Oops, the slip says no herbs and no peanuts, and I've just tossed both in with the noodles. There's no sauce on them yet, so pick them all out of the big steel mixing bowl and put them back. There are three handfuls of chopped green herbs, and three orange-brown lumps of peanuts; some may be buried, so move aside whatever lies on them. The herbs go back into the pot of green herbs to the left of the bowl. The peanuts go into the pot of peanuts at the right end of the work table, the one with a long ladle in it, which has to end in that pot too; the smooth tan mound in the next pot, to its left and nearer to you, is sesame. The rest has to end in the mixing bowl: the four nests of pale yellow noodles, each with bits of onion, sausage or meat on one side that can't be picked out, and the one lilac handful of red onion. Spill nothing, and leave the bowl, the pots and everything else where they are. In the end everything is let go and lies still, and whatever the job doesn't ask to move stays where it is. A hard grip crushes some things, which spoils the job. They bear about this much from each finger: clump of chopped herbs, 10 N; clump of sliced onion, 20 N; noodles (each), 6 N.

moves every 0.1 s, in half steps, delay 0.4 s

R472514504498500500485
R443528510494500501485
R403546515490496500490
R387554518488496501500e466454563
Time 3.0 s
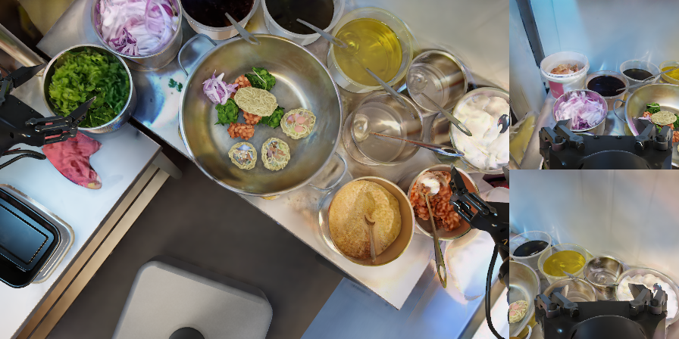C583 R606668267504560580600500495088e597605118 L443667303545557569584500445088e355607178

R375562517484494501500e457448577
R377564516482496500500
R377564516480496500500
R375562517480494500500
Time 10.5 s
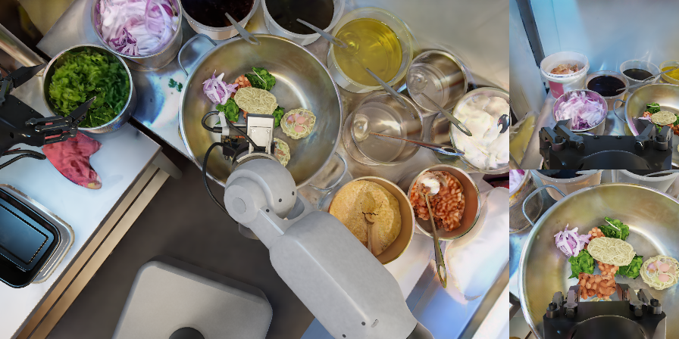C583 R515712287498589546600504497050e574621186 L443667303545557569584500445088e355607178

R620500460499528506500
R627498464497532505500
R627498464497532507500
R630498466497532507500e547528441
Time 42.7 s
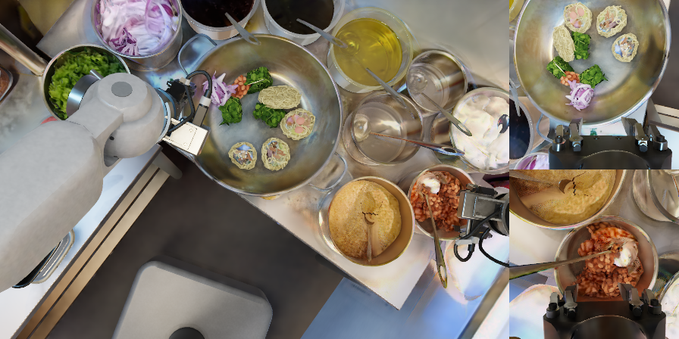C583 R622707247513599504516494599059e586606162 L489702301517595525453530417057e428586215

L549522510496554517500
L549524510496554519500
L548526512496550517500e539560539
L544526513495546513500e527566541
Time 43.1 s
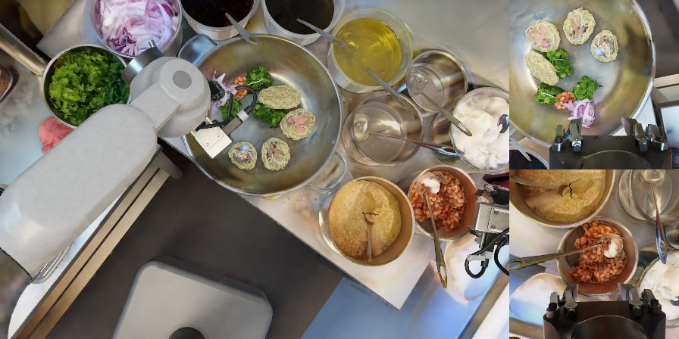C583 R622697247517598509515489598059e584599156 L496706302510598520423520440057e436593221

L537530508493534508500
L524530507497526507500
L513518503499514504500e505530515
L507506503e492518512
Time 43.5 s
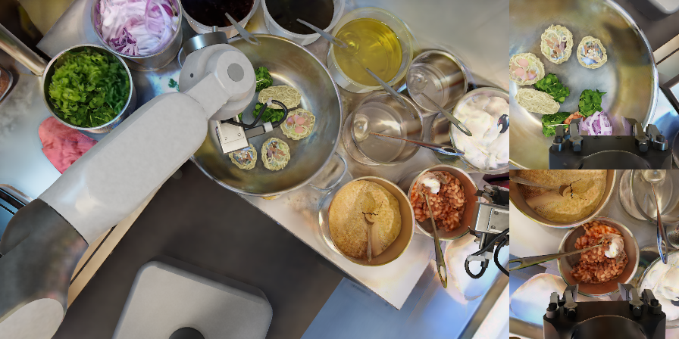C583 R622698247516598508515489598059e584599156 L506712302503599512403505477057e445604228

L506500501
hold
hold
hold
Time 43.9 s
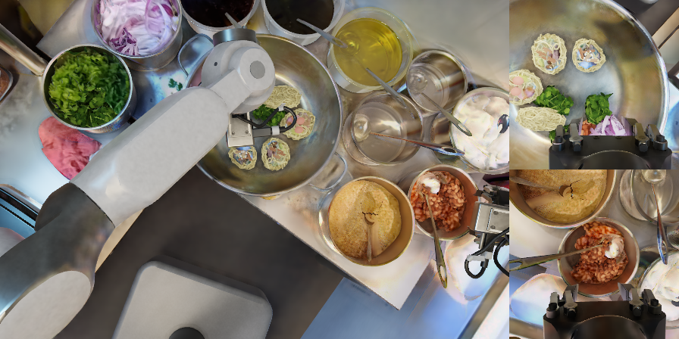C583 R622698247516598508515489598059e584599156 L509716303500599510401502489057e447611232

L503528503
L504558507
L503574503
L501570504e491556526
L501558506e484554528
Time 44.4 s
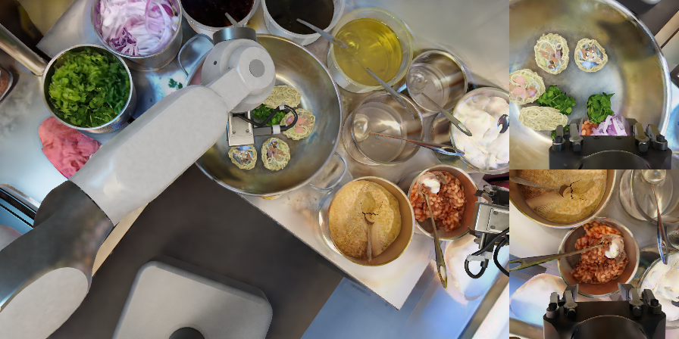C583 R622698247516598508515489598059e584599156 L510718303501599511401502489057e447613233

L506550501
L504538501
L502528502
L502514500e490522510
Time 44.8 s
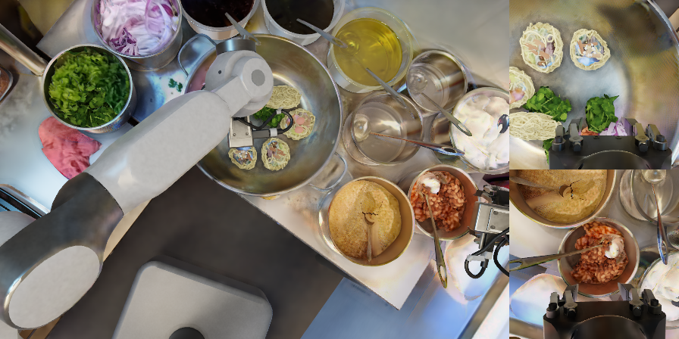C583 R622698247516598508515489598059e584599156 L509730305500599511401501489057e447620236

L500506500e488516509
L505500497
hold
hold
